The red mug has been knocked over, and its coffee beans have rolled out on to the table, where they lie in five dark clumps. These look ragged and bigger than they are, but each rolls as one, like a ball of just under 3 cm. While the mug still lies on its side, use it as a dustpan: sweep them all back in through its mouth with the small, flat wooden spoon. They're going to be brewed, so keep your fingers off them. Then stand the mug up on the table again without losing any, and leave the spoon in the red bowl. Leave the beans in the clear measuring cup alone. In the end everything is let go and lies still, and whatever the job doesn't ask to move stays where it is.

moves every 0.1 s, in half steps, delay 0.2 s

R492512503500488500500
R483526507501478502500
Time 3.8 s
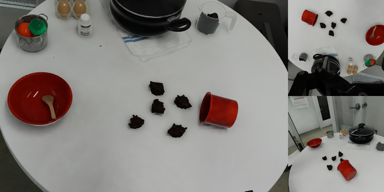C554 R534577358497598520404503473084e554499226

R466550515502456503495
R455570523502438506495
R438596530501418509490
R428612537500404510495
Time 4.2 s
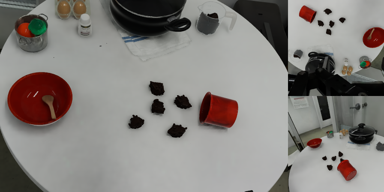C554 R531582358494598521410503457079e556498230

R422622542500396510490
R420628546501392509495
R419630549503390508490
R422628552505388506494
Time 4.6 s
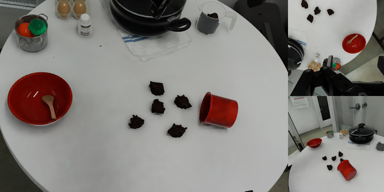C554 R519599361479597514442499419070e559495245

R422626559505388506490
R424626565506388505495
R423630568506386505490
R422634567502384503495
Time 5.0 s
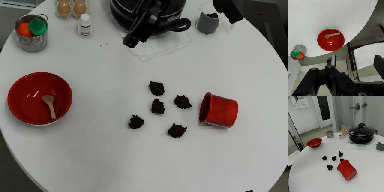C554 R507617364469595501494499400058e552494267

R420636563497384502490
R420636563492384503494
R416636561491386504491
R416638561489386505495
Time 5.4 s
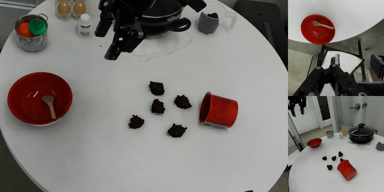C554 R497635370473595484550500414048e533501289

R418638560488386507491
R422636559488386504495
R425634560488386504491
R425634560488386504495e454674613
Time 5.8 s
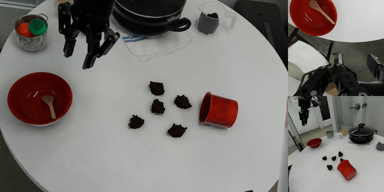C554 R484654375485593467589498455038e518518307

R430634556488390504492e486680614
R434634553486396505500
R460638529489428505495
R483642510490456507500
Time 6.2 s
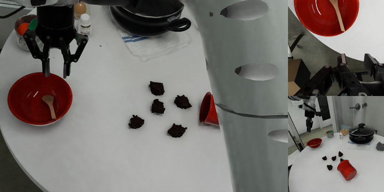C554 R473674379508592461599496512029e512538321

R504624495494478505500e528608549
R506604488495488504500
R499562498499494506500
R494528509
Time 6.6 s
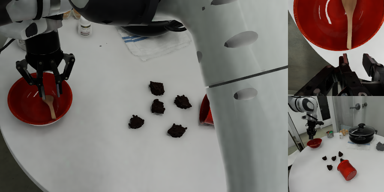C554 R472693377514590459595499530028e515554330

R492506516
R492496516
R493496515
R497500510
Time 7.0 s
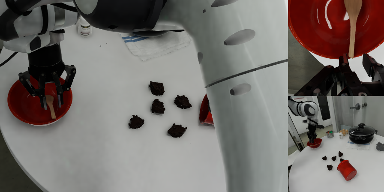C554 R472697376513590459595500531028e516558331

R501502504
R503504500
R502504499
R500504497
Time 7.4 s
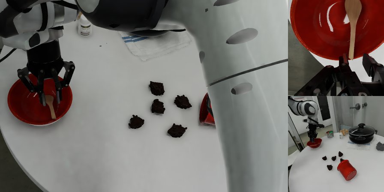C554 R472696378513591460595500531028e517558332

hold
hold
hold
hold
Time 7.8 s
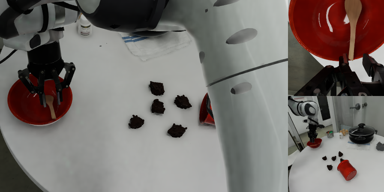C554 R472697378513590459595501531028e517559332

hold
R502504496
R502508493
R503510490
R502514489500500497494e527510513
R503516488502500499494e533514515
R502514489500502500495
R505514486
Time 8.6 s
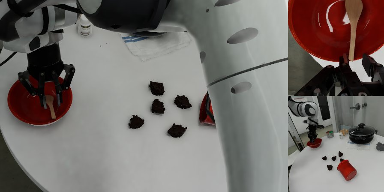C554 R472699377514590460594499533022e518560333

R505516486
R501514487e528512512
R499514486e531514512
R498516484
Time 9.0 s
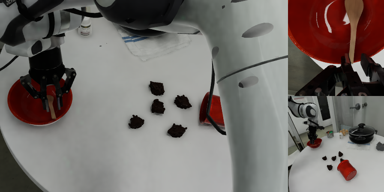C554 R473701376514590459594500533022e522562334

R502516486
R503516483
R500516483e520514507
R497514485e523514508
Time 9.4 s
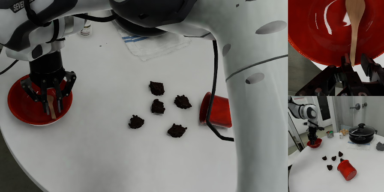C554 R473703375514590459595500532022e525565336

R498510487
R499506488
R499502488
R497500490
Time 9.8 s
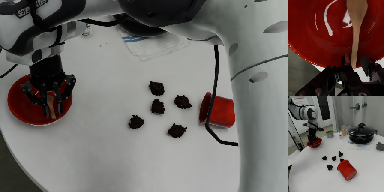C554 R473705374513590459595500532022e527566337

R496500488
R497500490
R501500492
R502500496
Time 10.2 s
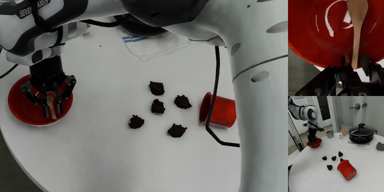C554 R473705374513590459595500531022e528567337

hold
hold
hold
hold
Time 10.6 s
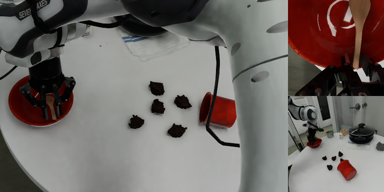C554 R473705373513590459595500531022e528567337

R501498502500500500479
R501498502500500500479
R501498502500500500481
R501498502500500500490
R501498502500500500491
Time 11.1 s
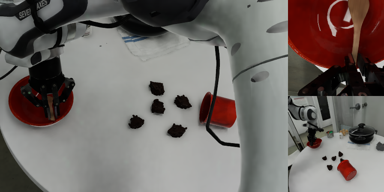C554 R473705373513590459595500531009e528566337

R501498502500500500491
R501498502500500500491
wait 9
R500482497
R499464498
R500432497
R501406494
R500400490e540434498
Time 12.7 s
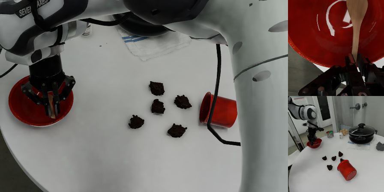C554 R473702374514591460595500532009e528564337

R505404486e543440498
R507436485
R512466486
R511488487
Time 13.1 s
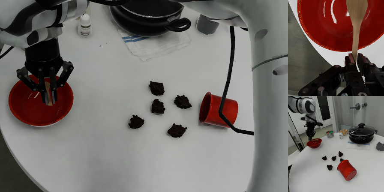C554 R472689375512591460595501531009e531557336

R508498487
R503498490
R502496493
R502496496
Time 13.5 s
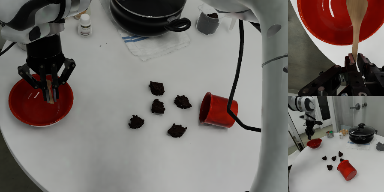C554 R473688374513591459595501531009e533554336

hold
hold
hold
hold
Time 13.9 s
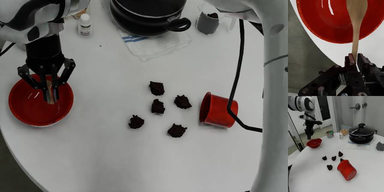C554 R473687373514590459595500531009e533554336

R497504500
R497504500
R497504500
R497504500
R497504500
R498504501
hold
hold
R498500504
R498500504
R498500504
R498500504
R498500504
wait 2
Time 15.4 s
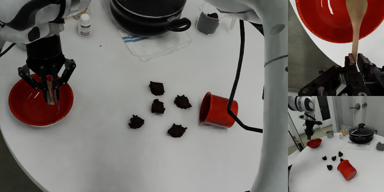C554 R473687373513590459595500531009e534555336

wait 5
R508500504502512499491
R516502508503522498491
R533502518505544496491
R548504525506562498491
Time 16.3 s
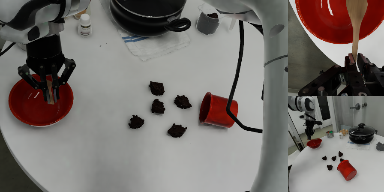C554 R473687374513590459596499528009e535555336

R566506529506584498491
R578504529508598497491
R587498531508606494491
R591492530509610491491
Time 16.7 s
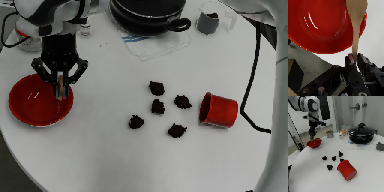C554 R480690380500591459600496491009e542554337

R592486527510612490491
R592484527511614487491
R594484523511614487491
R596484524511614487491
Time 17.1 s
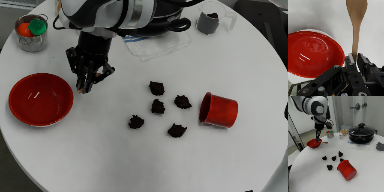C554 R492692388482593469579495439009e552551336

R596484524509614489491
R599484524509614489491
R602484527509614489491
R604484528508614487491
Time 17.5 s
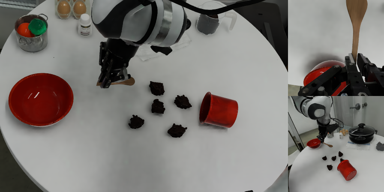C554 R504693395473595486532496406009e557546334

R604484528503616488491
R604484528498616487491
R604484531493616488491
R602482535492614489491
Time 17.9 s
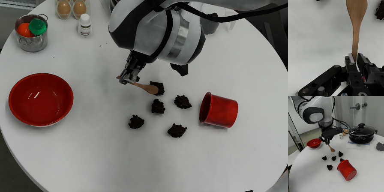C554 R517694401474596503475496403009e557543333

R602482537492614489491
R602484542490616490491
R605486545491616491491e453492497
R604486548491616491491e453500500
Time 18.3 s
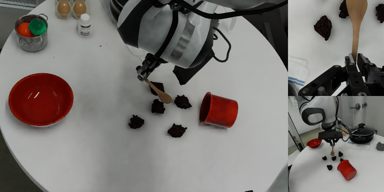C554 R530695406482598509426492433009e552542333

R605490545490616493491
R605494545488616494491
R601500547488618494491
R601504550488618494491
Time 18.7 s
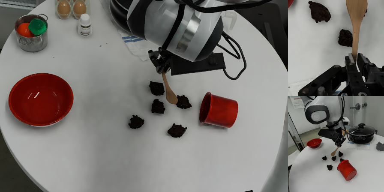C554 R544694412491599511401493485009e544543334

R599508551490616493491
R600510553491616494491
R590534546494598495491
R579558541494582495491
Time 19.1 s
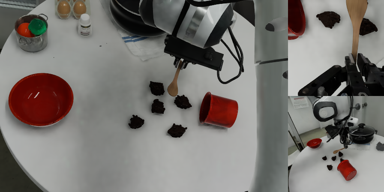C554 R556694418499600506409497542009e538549335

R557578528498554497491
R543586521499532496491
R529564516500518497491
R526534516502512499491
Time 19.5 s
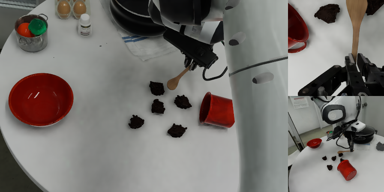C554 R563703421502600502426500567009e536559337

R526508516503510500491
R526492516503510500491
R527486513503510500491
R529486509503508500491
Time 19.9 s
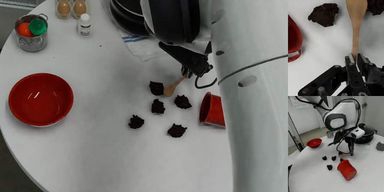C554 R562709422503600502427501568009e536565338

R525490504501506502491
R514496499
R506498498
hold
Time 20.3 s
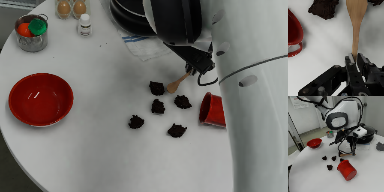C554 R566708423503600503430500571009e537565338

R496498498
R494498499
R494498499
R494498499
R496498498
R496498498
hold
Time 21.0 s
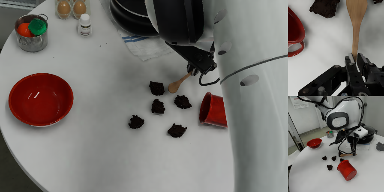C554 R566708423503600503430500572009e537565339

hold
hold
hold
R503502500498504501491
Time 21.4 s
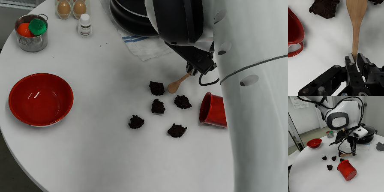C554 R566708423503600503430500571009e537565339

R507506502495506504491
R509508506495508504491
R511514509497508502491
R513520511498508501491
R511526509500508500491
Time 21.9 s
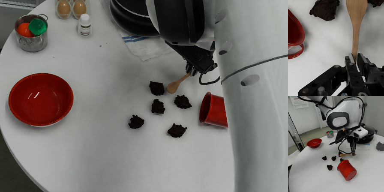C554 R566708423500600501430500572009e538566339

R509532509499506498491
R506536508
R506536508
R507536510502506499491
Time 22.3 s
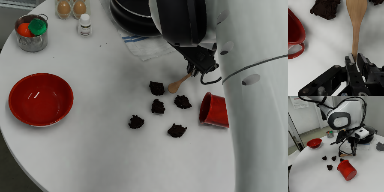C554 R566709423500600500431500572009e538567339

R507536510502506499491
R508534511502506499491
R509530513502506499491
R508528514502506499491
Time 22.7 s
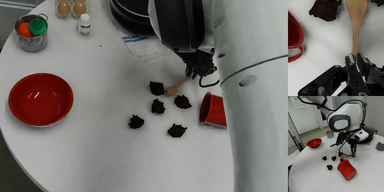C554 R566712422500600499430500572009e539569339

R507526512502506499491
R505526511502506499491
R505526511502506499491
R507524510502508499491
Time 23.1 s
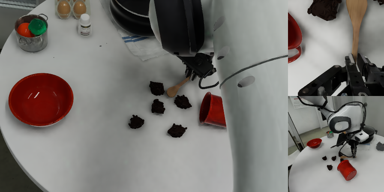C554 R566714423500600500430500572009e539571339

R507524510502508499491
R507524510502506499491
R507526510502506499491
R507526510502506499491
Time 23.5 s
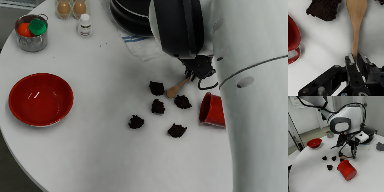C554 R566715423500600500431500572009e539572339

R507526510502506499491
R507526510502506499491
R507524510502506499491
R507520510502506499491
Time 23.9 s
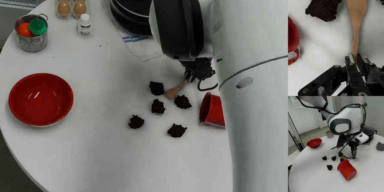C554 R566716423500600499430500572009e540573339

R507520510502506499491
R506520508500506497491
R506520508500506497491
R500500500500500500491
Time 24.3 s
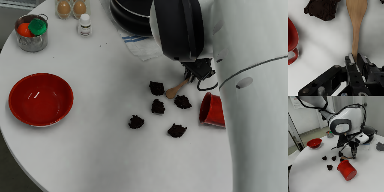C554 R566716423499600500431500573009e540574339

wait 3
R512492493
R525482487500502497491
R534478468500498497491
R538474450500492497491
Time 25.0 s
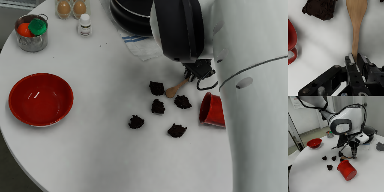C554 R567716423499600500432500573009e540573339

R530474453500492497491
R517474448502482499491
R504474448503476500491
R496476451503476500491
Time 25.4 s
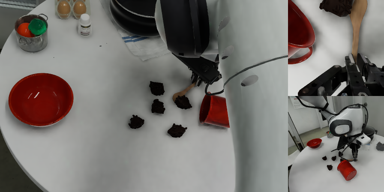C554 R572716419501600499430501571009e541571339

R491478454501468502491
R489480461500460500491
R490480470502466499491
R490482475502462499491
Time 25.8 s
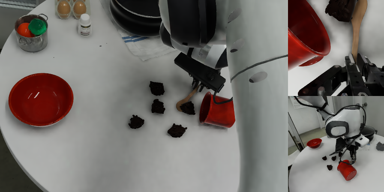C554 R571716413500600499420500561009e542567339

R487482479502456499491
R490484483502454499491
R492486486502458499491
R498492487502470499491
